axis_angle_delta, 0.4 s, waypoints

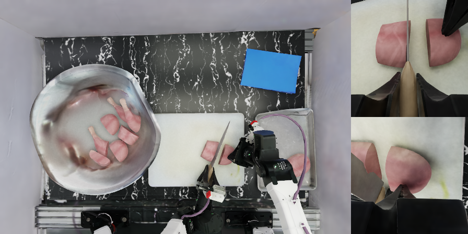R 285 -216 56, 8 30 -95, -30 -90 -31, 0. L 227 -135 42, 92 -29 -25, -31 -95 -4, 20. Camera 455 0 852, -2 1 -100, 0 -100 -1

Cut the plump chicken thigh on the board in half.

right position: -0.1 -0.2 0.2; rotation: -0.97 0.24 0.05 1.3
left position: -0.8 -0.7 2.5; rotation: -1.00 0.01 0.01 1.7; gripper: 0.0
